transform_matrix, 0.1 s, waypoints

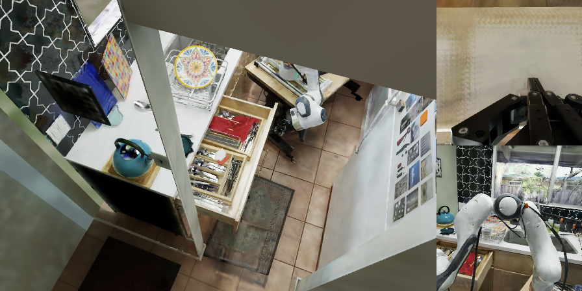R 475 286 159, 33 -58 -74, 88 47 2, 0. Camera 1392 833 1693, -34 -39 -86, -75 66 -1
matrix: -0.333 0.884 0.327 0.475 0.665 0.466 -0.583 0.286 -0.668 0.023 -0.744 0.159; gripper: 0.000

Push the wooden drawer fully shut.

matrix: -0.354 0.883 0.307 0.473 0.653 0.469 -0.595 0.286 -0.669 -0.010 -0.743 0.154
